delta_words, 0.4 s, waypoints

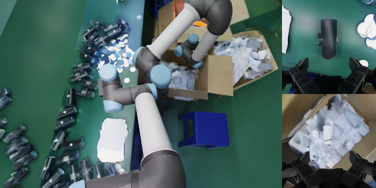R 387 1172 723, 0 100 1, 57 0 -82, 85. L -134 824 273, 0 100 1, -19 -1 98, 85. Camera 928, 0 95 31, 100 0 0

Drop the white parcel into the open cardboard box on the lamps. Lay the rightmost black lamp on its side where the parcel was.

done
